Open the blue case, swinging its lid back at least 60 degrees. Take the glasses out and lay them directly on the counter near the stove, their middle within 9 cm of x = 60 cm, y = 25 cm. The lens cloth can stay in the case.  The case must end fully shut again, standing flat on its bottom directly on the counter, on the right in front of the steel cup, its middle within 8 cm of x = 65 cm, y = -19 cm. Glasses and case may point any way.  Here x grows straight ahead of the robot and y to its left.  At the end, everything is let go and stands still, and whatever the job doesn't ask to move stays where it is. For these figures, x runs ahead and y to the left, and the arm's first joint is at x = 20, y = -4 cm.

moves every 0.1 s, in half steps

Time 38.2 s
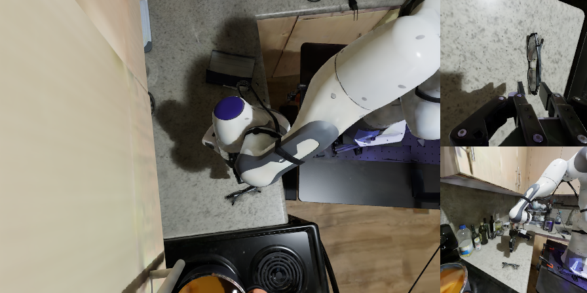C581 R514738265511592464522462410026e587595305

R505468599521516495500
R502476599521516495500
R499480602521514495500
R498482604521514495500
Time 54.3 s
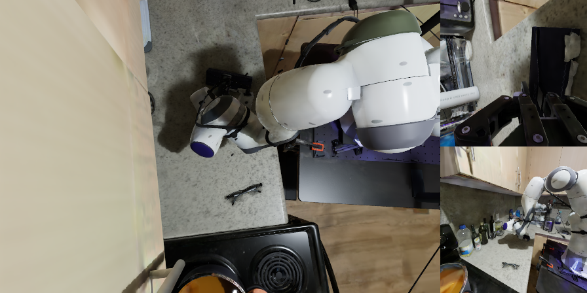C581 R507744349524554581489584447016e565613292

R489416450
R482382438485502503537
R482360433467502507537
R490394451467504507534
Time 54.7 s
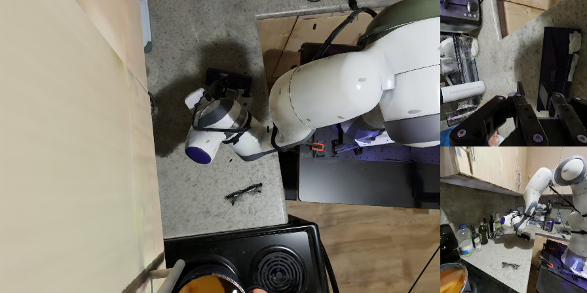C581 R504731343522556580490583445027e572606294

R503434474475504504525
R513478489483504502516
R515510494491506500507
R510524494494506499500
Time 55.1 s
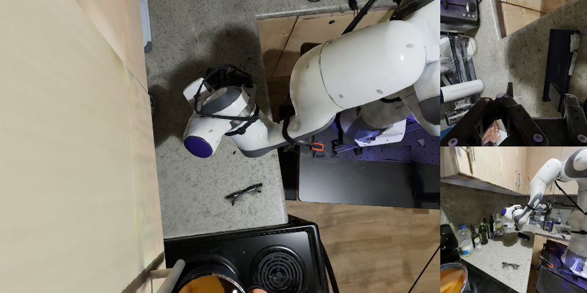C581 R504720341521564574488577437052e581599299

R504524493494506499500
R497520494
R490514497
R489510499
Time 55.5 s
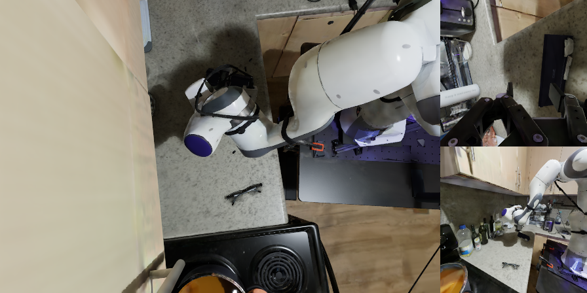C581 R505723340523565572487575436052e581599299

R488504500
R488500500
R491498500
R494498499
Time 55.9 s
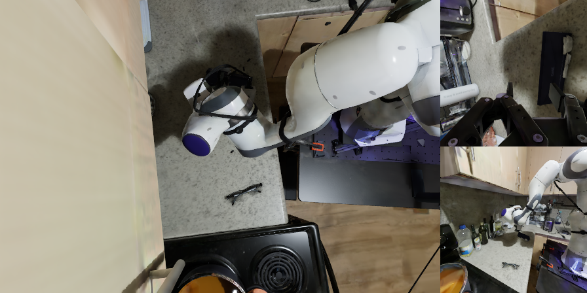C581 R504723340522566572486575436052e580600299

hold
hold
hold
R504498502
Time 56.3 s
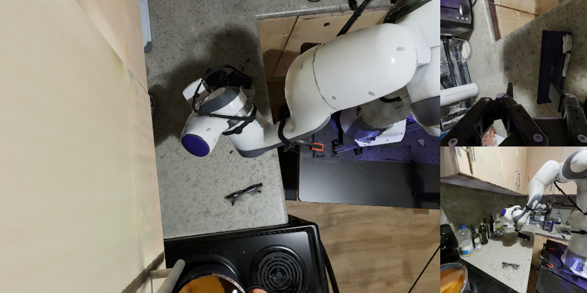C581 R504723340522566572486575435052e579600299

R504498502
R504498502
R504498502
R504498502
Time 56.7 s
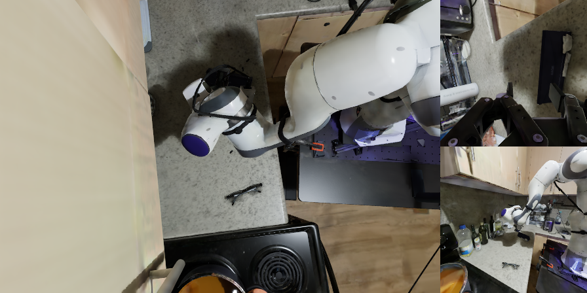C581 R504723340522566572486575435052e579600299

R502498501
hold
hold
hold
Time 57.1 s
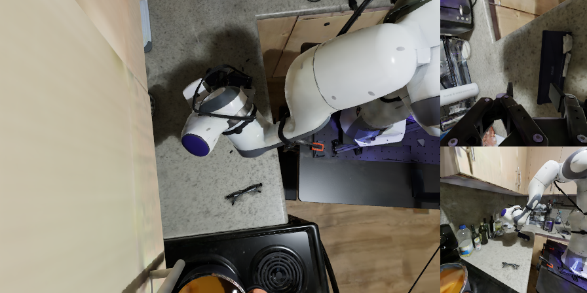C581 R504723340522566572486575436052e579600299

hold
hold
hold
hold
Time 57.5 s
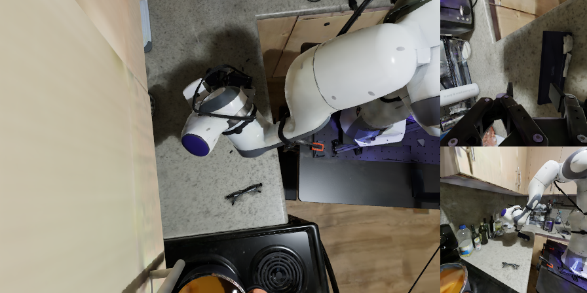C581 R504723340523566572486575436052e579600299

done
